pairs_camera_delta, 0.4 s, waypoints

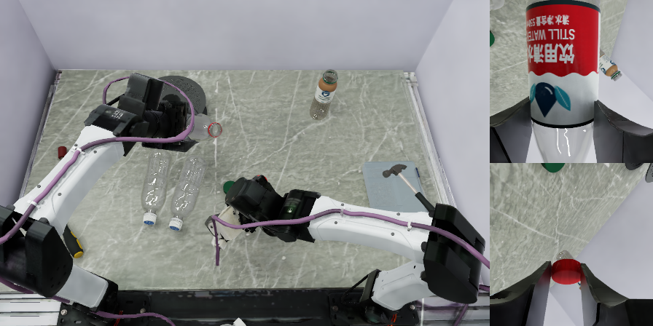R 27 54 907, -30 -16 94, -55 -78 -31, 30. L -117 -82 896, 31 -8 95, 9 -99 -11, 54. Camera 948, 2 -52 -86

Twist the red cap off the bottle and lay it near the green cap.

R: position x=-35 y=+33 z=+43 rotation rx=-15.8 ry=+7.5 rz=-20.9 grip=-14 | L: position x=-104 y=-16 z=+10 rotation rx=-13.0 ry=+11.0 rz=-21.7 grip=-13
